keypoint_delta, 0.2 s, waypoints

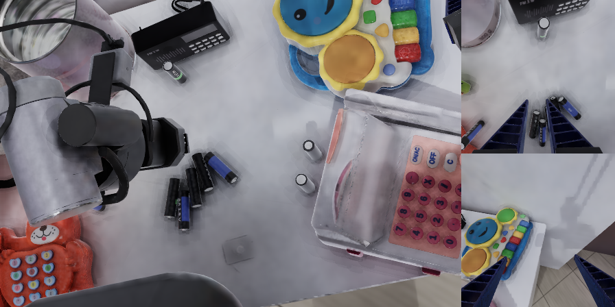R 67 684 359, -33 59 74, 91 0 41, 103. L -333 794 230, 0 96 29, 100 -2 6, 29. Camera 835, -29 92 25, 95 30 0

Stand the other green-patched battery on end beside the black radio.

L501498507506507474497507474
